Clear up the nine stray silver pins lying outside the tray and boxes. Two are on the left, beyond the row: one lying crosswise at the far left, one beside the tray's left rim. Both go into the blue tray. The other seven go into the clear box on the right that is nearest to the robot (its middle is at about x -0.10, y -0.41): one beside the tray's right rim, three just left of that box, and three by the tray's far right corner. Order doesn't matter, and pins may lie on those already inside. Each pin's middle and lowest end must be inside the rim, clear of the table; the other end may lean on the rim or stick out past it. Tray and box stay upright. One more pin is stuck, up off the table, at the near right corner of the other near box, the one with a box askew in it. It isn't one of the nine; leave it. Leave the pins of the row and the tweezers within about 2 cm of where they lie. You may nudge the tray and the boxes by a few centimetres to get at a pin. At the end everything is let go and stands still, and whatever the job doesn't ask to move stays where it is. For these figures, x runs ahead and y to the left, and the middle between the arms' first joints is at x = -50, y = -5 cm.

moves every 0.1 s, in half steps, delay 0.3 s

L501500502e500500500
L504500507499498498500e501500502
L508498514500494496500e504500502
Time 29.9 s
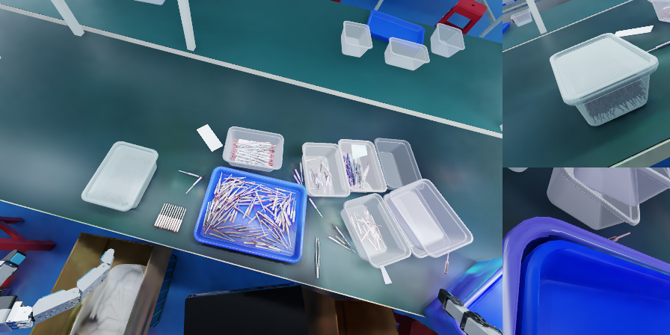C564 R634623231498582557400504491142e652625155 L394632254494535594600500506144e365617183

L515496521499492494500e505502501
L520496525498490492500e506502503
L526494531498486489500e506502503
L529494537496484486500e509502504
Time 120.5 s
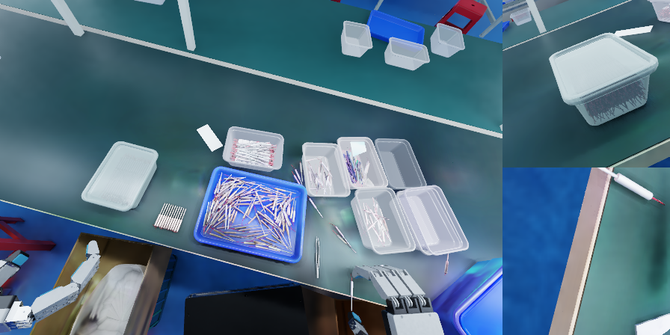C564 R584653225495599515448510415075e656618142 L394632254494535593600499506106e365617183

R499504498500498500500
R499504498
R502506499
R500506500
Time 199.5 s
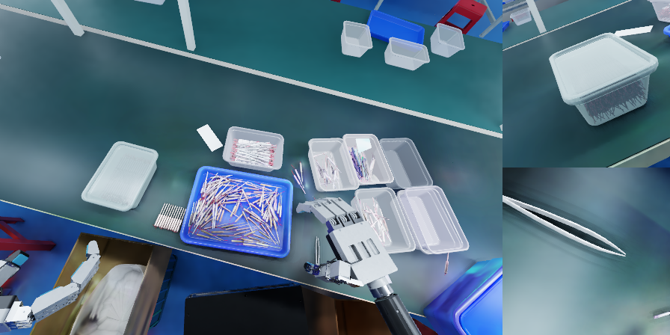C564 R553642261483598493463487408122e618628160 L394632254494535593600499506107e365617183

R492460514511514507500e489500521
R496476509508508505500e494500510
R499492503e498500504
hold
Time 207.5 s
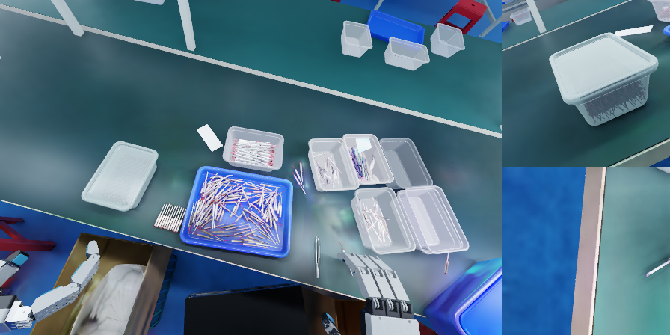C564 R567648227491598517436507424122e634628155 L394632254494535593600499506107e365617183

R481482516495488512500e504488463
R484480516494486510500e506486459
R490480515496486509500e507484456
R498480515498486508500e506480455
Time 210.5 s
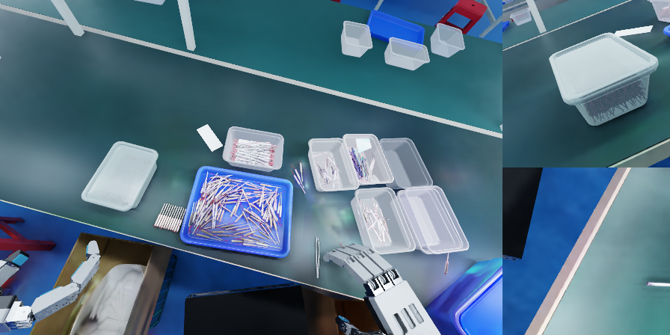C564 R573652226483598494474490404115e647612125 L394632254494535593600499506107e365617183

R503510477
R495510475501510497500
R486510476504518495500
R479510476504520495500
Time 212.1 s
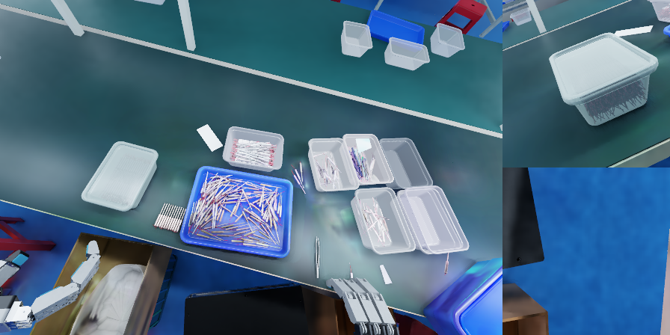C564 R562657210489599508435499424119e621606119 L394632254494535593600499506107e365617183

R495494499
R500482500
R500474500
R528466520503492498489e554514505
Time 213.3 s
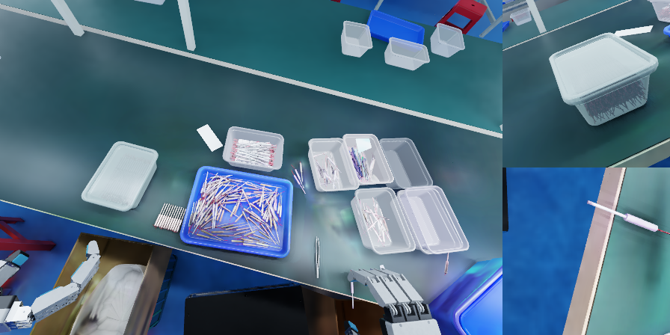C564 R583651224493599514453509412072e649612127 L394632254494535593600499506107e365617183

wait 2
R500502500
R500504500
R500504500
R500504500
R500506500
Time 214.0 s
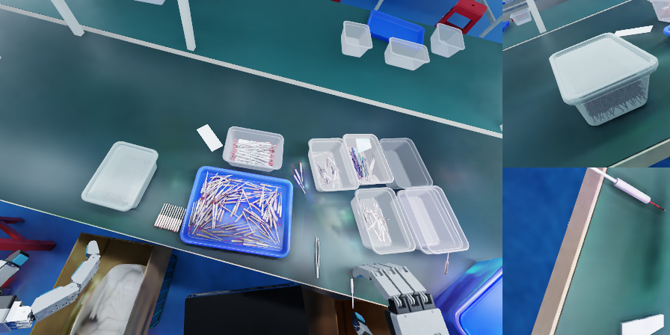C564 R585651225494599515454511412074e655612130 L394632254494535593600499506107e365617183

R500506500
R500504500
R500504500500498500500
R499506498
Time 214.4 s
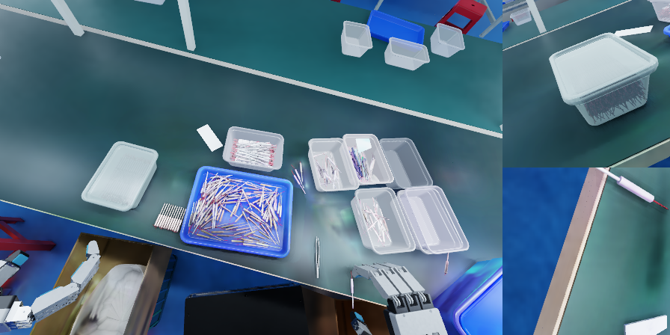C564 R585652225494599515454511412074e655612130 L394632254494535593600499506107e365617183

R499506498
R500504500
hold
R500504500
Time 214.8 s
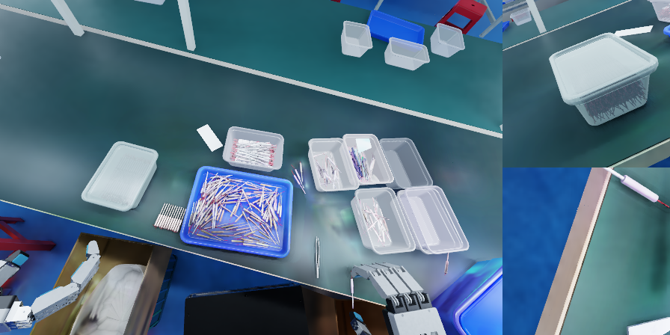C564 R585653225494599515454511412074e655613131 L394632254494535593600499506107e365617183

R500506500
R500506500
R500504500
R500504500
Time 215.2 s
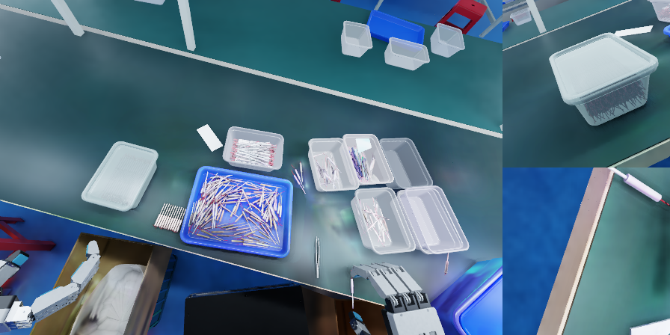C564 R585654225494599515454511412074e655613131 L394632254494535593600499506107e365617183

hold
R500504500
R499504498
R499504498
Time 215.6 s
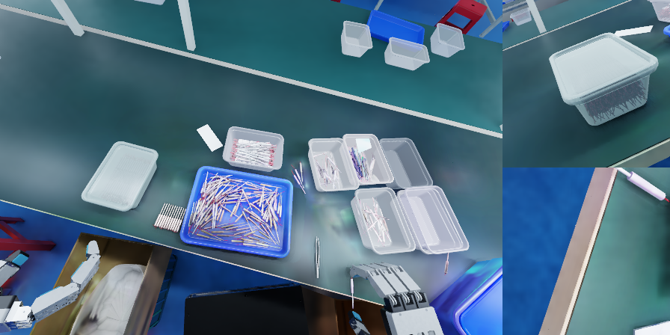C564 R585655225494599515454511412074e655613131 L394632254494535593600499506107e365617183

R500504500
R500504500
R500504500
R500504500
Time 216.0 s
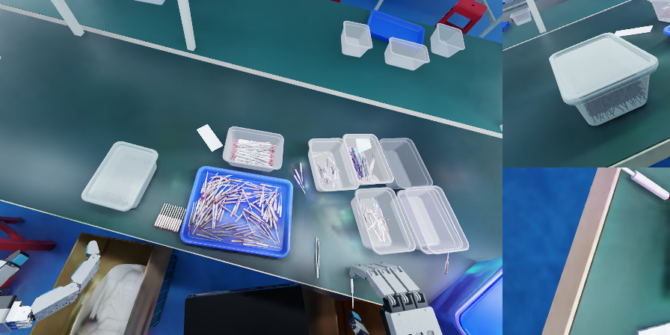C564 R585656225494599515454511412074e655613132 L394632254494535593600499506107e365617183

R498504501
R498504501
R500504500
R500506500
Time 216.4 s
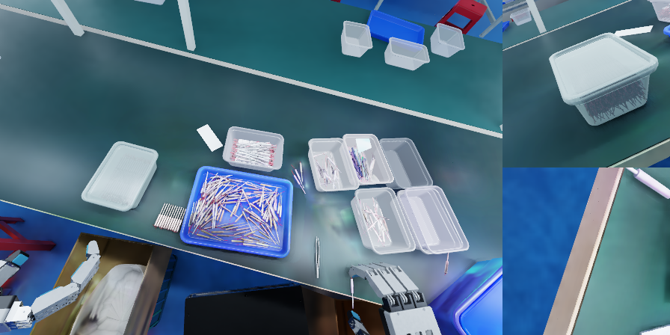C564 R585657225494599515454511412074e655613132 L394632254494535593600499506107e365617183

R499504498
R500500500
hold
R500498500
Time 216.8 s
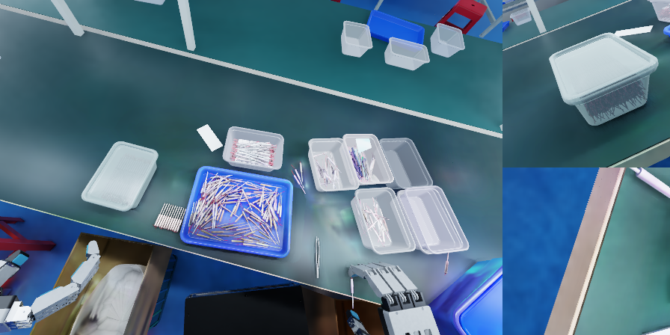C564 R585657225494599516454511412074e655614132 L394632254494535593600499506107e365617183

R502500499
R502500499500500500478
R500500500500500500478
R500502500500500500493
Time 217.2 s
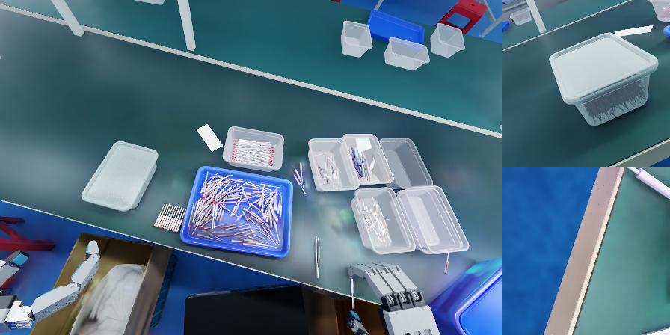C564 R585657225494599515454511412068e655614132 L394632254494535593600499506107e365617183

R500504500500500500494
hold
R498498501
R500496500
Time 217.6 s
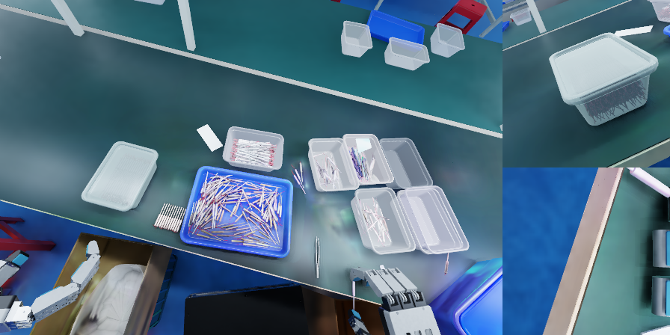C564 R585657226494599515454511412045e655614132 L394632254494535593600499506107e365617183

R500492500
R500484500
R500478500
R469456483
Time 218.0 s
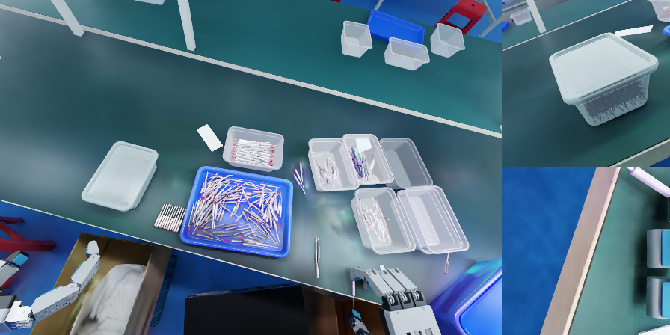C564 R585655226494599515454511412048e654613131 L394632254494535593600499506107e365617183

R438434467
R456458477
R487490494
hold
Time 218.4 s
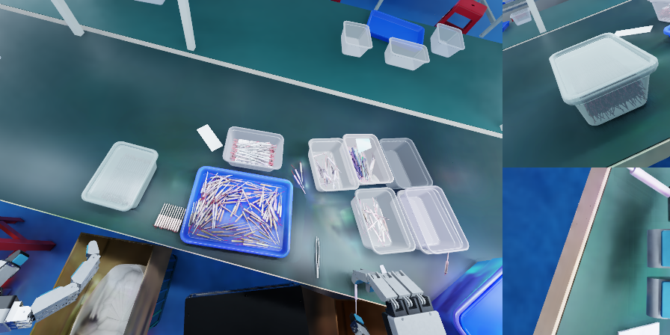C564 R579646222495599516455512412048e652612129 L394632254494535593600499506107e365617183

hold
R498500504e499502503
R494494513503498498500e496506505
R489486528508494498500e493512511
R486480543510492497500e490516518
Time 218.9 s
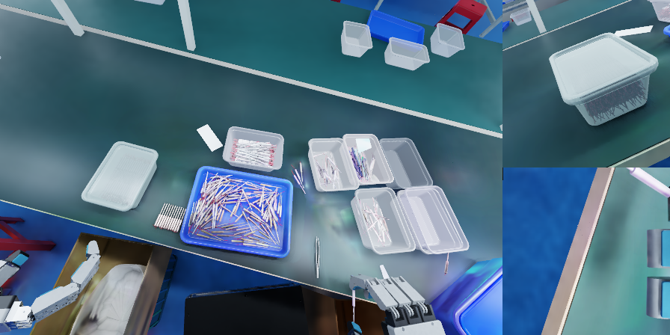C564 R577645222494599515454511412048e648612127 L394632254494535593600499506107e365617183

R483474554512490493500e485522523
R479466563515488491500e481526527
R481462570517486490500e479528531
R483458573516486488500e477530537
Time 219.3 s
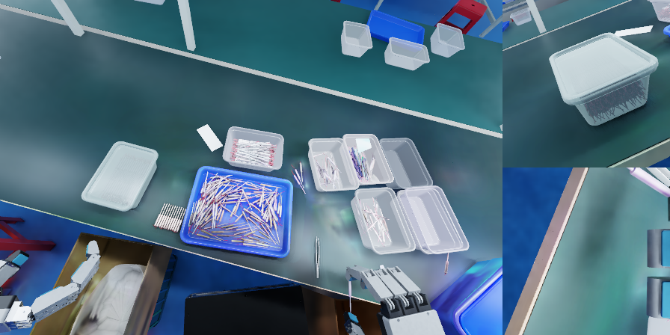C564 R574641230496598522461519410048e646615130 L394632254494535593600499506107e365617183

R487454575516488484500e473530541
R489452576518488483500e471530545
R493452574517488481500e470528548
R502454573516490479500e470528551
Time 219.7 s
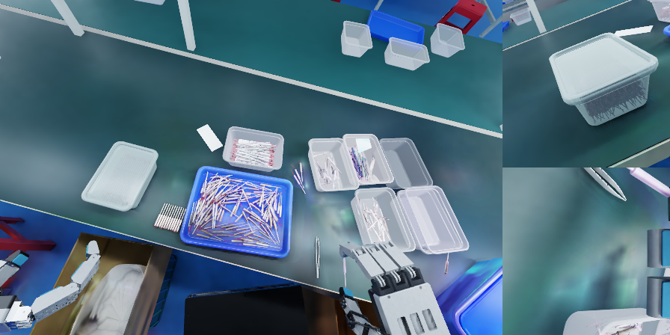C564 R570633245503594533473533409048e641621138 L394632254494535593600499506107e365617183

R506456569513492478500e468524552
R511458566512494477500e466522553
R512460560508494479500e468518552
R521466555508496479500e468516552
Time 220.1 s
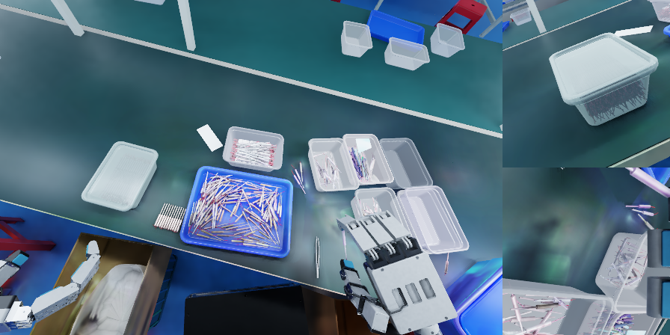C564 R569622262517588545489547412048e634627150 L394632254494535593600499506107e365617183

R525470550507498480500e474512550
R523476542503498482500e473510549
R527476538501500483500e473506544
R525482530499502487500e475504540
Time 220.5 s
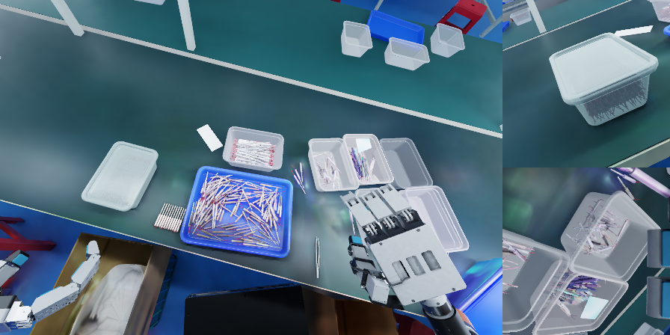C564 R573617272528582549500552414048e628630159 L394632254494535593600499506107e365617183

R521484524500502488500e480502533
R518488519499500491500e483502526
R513492513499500494500e488500519
R507496508e494500510
